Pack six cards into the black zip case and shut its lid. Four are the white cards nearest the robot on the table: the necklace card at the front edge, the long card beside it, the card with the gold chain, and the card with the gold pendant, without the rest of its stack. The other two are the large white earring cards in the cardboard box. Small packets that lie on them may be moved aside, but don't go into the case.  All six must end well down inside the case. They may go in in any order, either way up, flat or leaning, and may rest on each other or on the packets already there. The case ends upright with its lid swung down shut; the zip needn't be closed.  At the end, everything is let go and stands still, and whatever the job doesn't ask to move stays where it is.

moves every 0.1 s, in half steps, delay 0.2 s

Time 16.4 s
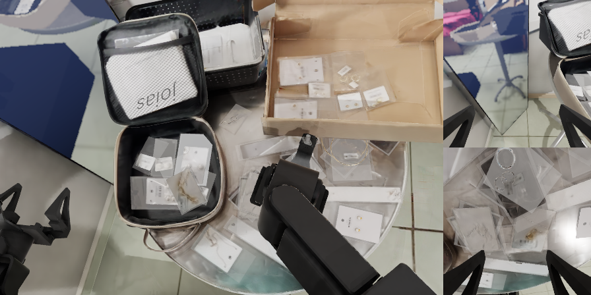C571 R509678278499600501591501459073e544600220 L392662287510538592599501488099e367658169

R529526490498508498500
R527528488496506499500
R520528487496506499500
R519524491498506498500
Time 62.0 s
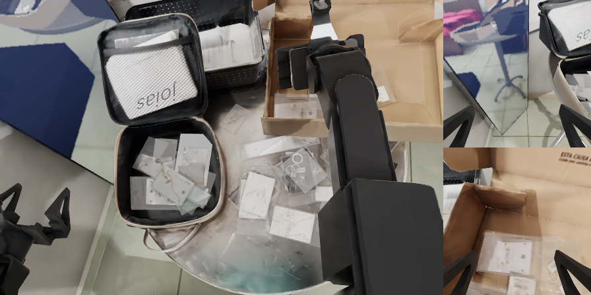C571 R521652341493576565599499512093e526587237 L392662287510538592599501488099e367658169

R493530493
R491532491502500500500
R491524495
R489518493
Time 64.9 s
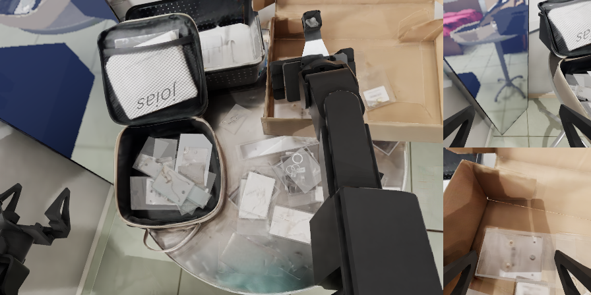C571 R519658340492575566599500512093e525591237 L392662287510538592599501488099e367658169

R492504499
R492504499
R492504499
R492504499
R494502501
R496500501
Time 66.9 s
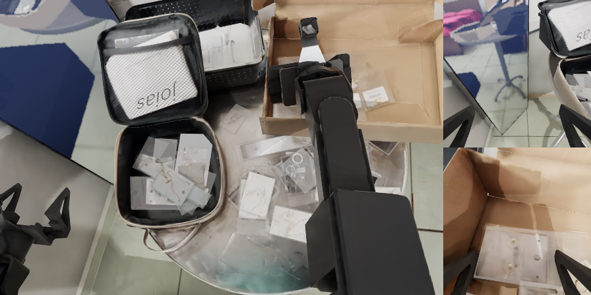C571 R518661340493573568599500511093e524593237 L392662287510538592599501488099e367658169

R502502500500498500495
R504500499500502498491
R502500500500502498491
R498500500500498500491
R498500500500498500491
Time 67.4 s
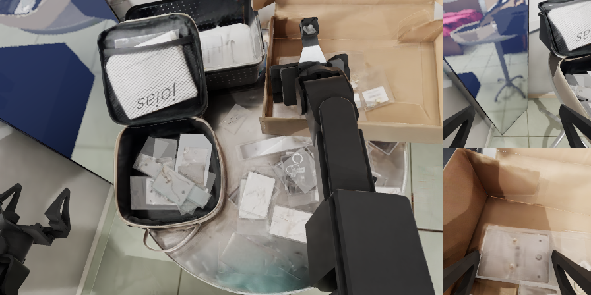C571 R518661340493573568599499510082e524593237 L392662287510538592599501488099e367658169

R502500500500500500495
R502500500500500500495
R500500500500500500495
R502500500500500500505
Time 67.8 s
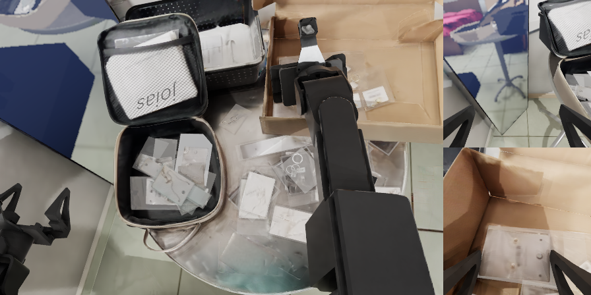C571 R518661340492573568599500512082e524593237 L392662287510538592599501488099e367658169

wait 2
R505484507504500499500
R508468515
R510446517506500499500
R517424520508502499500
R512382516508500499500
R516352512508500501500
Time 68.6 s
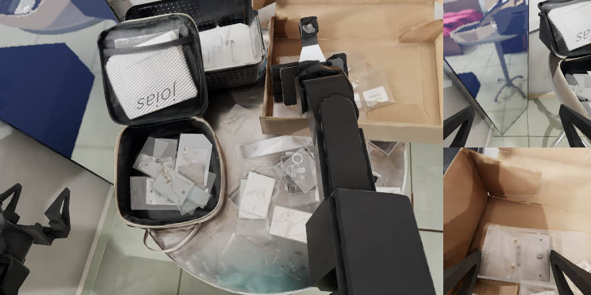C571 R518659340493573568599499512082e527591236 L392662287510538592599501488099e367658169

R482370501510496503500
R448410487508496503500
R413446474505492503500e527506480
R433466483505492503500e514510488
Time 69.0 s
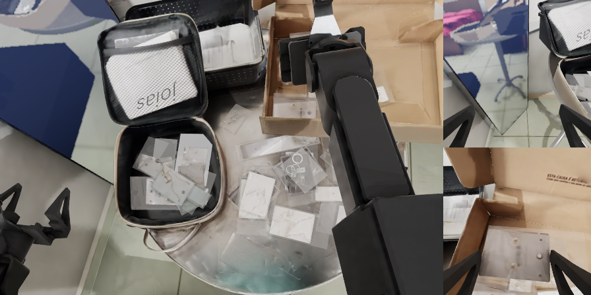C571 R519640339496572569600498508082e535585233 L392662287510538592599501488099e367658169

R444484478503494504500
R453498470
R428498464
R440496474500494500500
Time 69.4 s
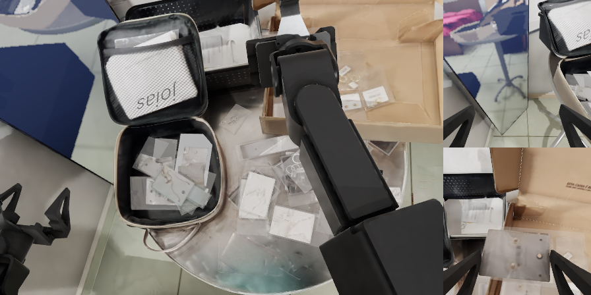C571 R507636335495572570600499509082e537586231 L392662287510538592599501488099e367658169

R438500474500494500500
R438502472
R412508464500492502500
R421506473500490502500e484526502
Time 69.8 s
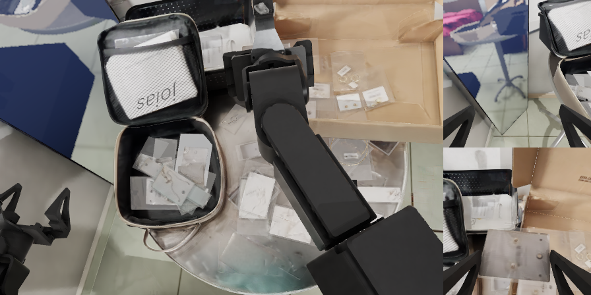C571 R499636331496572570600498507082e536589231 L392662287510538592599501488099e367658169

R424510474500492502500e480530505
R430516474
R419522467
R430514476500494502500
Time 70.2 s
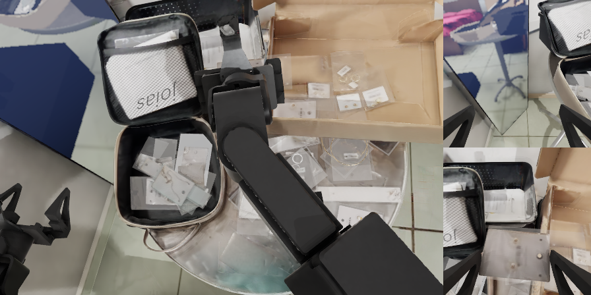C571 R487639326495572569600498509082e533594231 L392662287510538592599501488099e367658169

R434522477498494502500
R440530476
R429544470
R438534472498494500500
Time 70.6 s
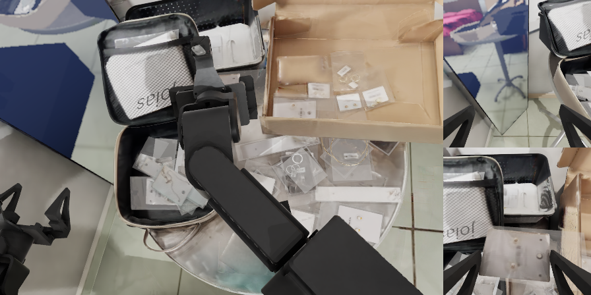C571 R477644322495572569600499508082e529598233 L392662287510538592599501488099e367658169

R442532476498494500500
R447530481
R434546475e459544498
R446542475e467540497
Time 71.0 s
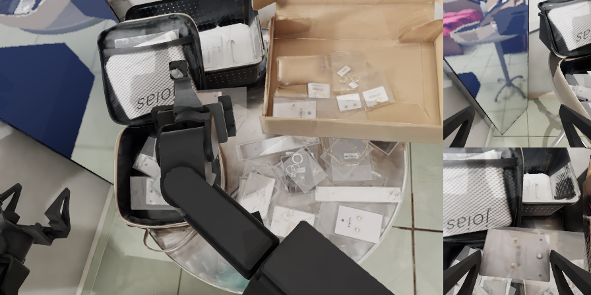C571 R468651318494572569600499510082e523604233 L392662287510538592599501488099e367658169

R452544476
R464538487
R451550483
R455544480
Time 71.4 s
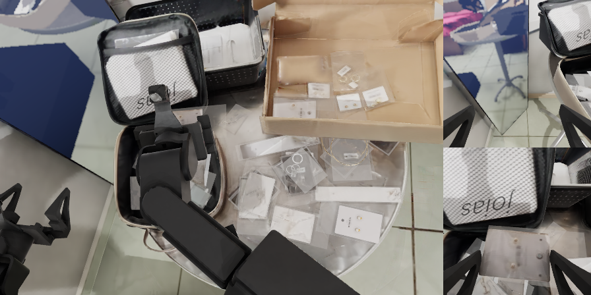C571 R459659314493572569599499511082e517611233 L392662287510538592599501488099e367658169

R474554486
R490558497
R489570493
R491552491
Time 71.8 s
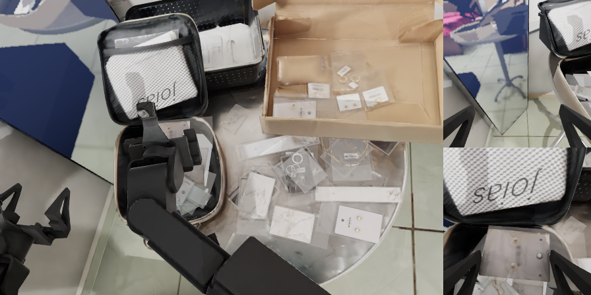C571 R452668311492572569599500512082e511616232 L392662287510538592599501488099e367658169

R496538499
R501530506
R500536502
R499538496
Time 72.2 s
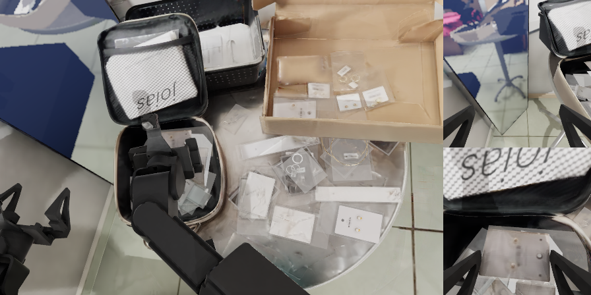C571 R451677311492572569599499512082e508620230 L392662287510538592599501488099e367658169

R500528498
R498516502
R498514502
R496514501
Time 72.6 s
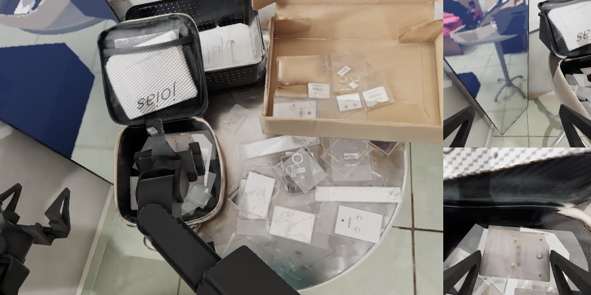C571 R451683310493572569599498512082e506622229 L392662287510538592599501488099e367658169

R498516498
R496518499
R498514500
R498508500
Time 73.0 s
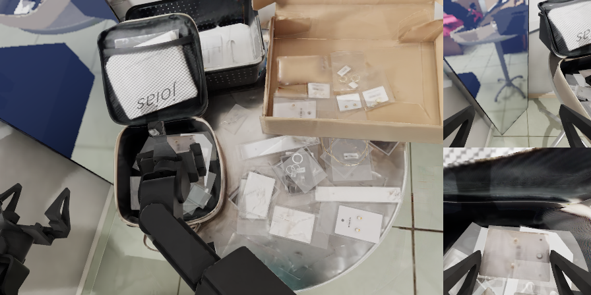C571 R451685310493572569599498512082e505623229 L392662287510538592599501488099e367658169

hold
R496500501
R496500501
R496498501
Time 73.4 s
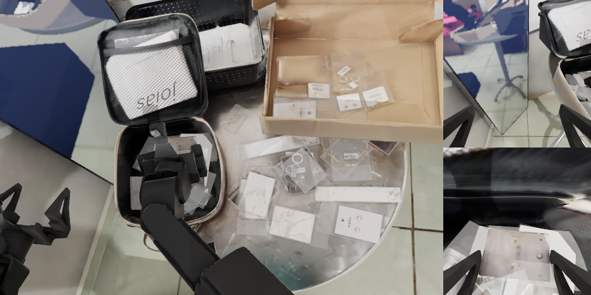C571 R451686310493573568599498512082e504623229 L392662287510538592599501488099e367658169

hold
Re499508494
Re499508494
hold
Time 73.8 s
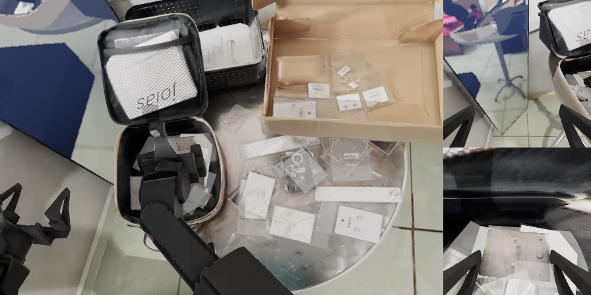C571 R451686311492573568599499512082e504623229 L392662287510538592599501488099e367658169

hold
hold
hold
R502500502500500500514
R500502500498500500512
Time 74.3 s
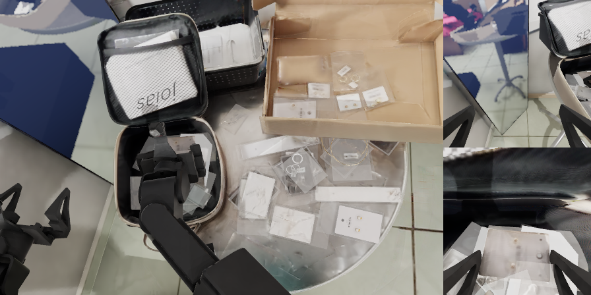C571 R451686310492572568599499512082e504624228 L392662287510538592599501488099e367658169

R500500500498500500508
hold
hold
hold
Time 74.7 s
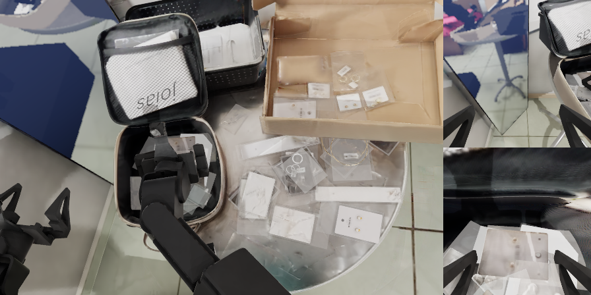C571 R451687310492573568599499512093e504624228 L392662287510538592599501488099e367658169

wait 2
R500474502
R500448502
R501402506
R516364516508498499500
R542348526502500498500
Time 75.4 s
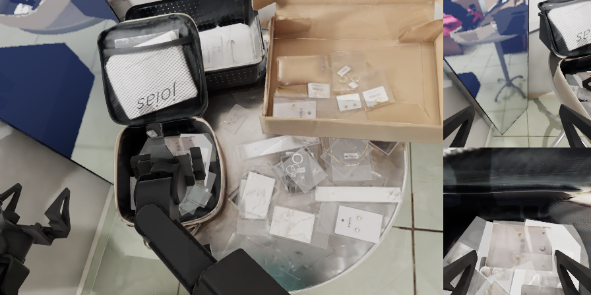C571 R449682307492577564599501511093e506621230 L392662287510538592599501488099e367658169

R552358523492502499500
R568372523484506500500e558422522
R580380523482508499500e557422516
R597390527480510499500
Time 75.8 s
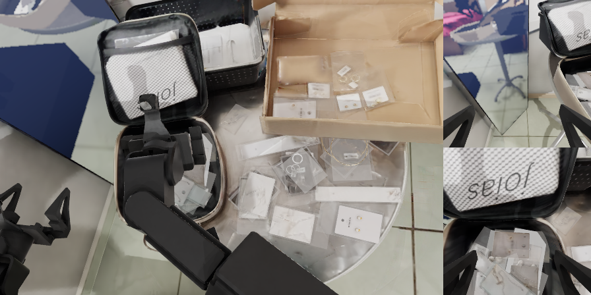C571 R456659309494583555600501509093e515609234 L392662287510538592599501488099e367658169

R605392530479510497500
R607414531483512496500
R601444528486512498500
R598466520484512498500
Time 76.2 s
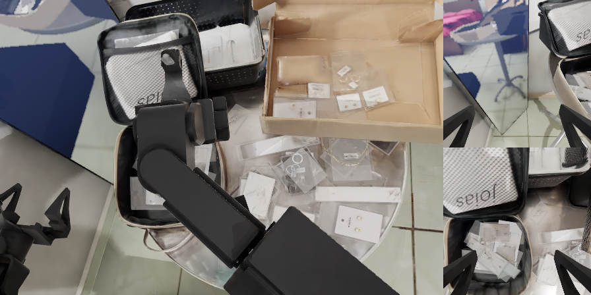C571 R471641312496591541600502505093e523596236 L392662287510538592599501488099e367658169

R577474515490510497500
R582472521492510497500
R585478518488508498500
R606480521485514496500
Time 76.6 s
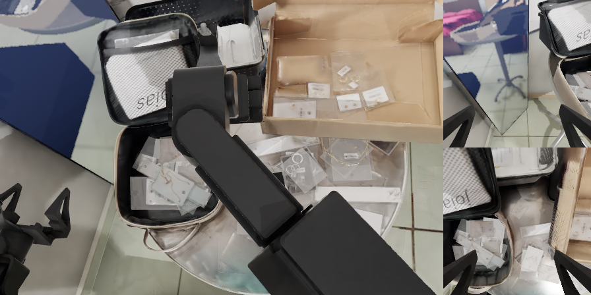C571 R482639313497595530600503502093e527589236 L392662287510538592599501488099e367658169

R590480520492514497500e520450499
R585482518492512497500e516448502
R593484515487508492500
R607486517485512496500
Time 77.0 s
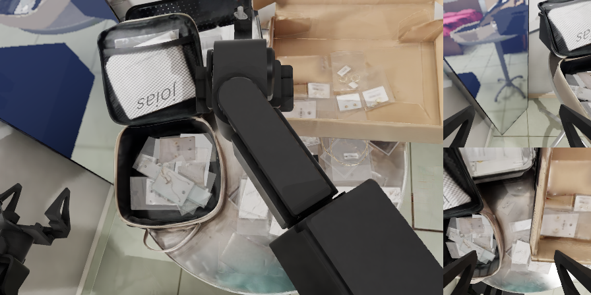C571 R494638315498598521600503499093e529584237 L392662287510538592599501488099e367658169

R587488516492512497500
R585486514493512497500
R587486514492508497500e497462507
R602484518492512497500e487456510
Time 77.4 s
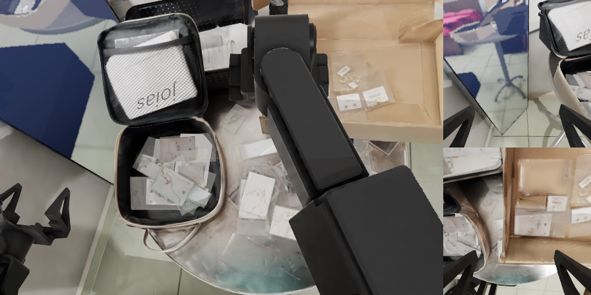C571 R506638317499599511600501496093e529578238 L392662287510538592599501488099e367658169

R583480516495512493500
R567498515501508496500
R559516516
R560520510
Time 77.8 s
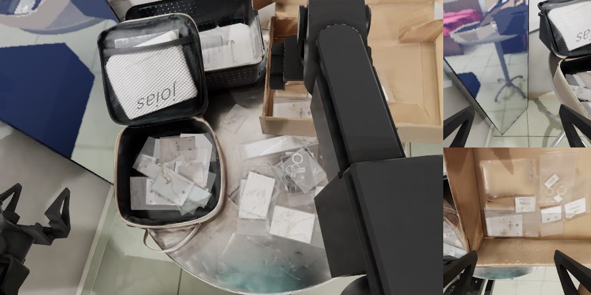C571 R521638319500600507600500493093e527575239 L392662287510538592599501488099e367658169

R545538504504508497500
R520552499506506499500
R503564492502502500500
R501558490502500500500
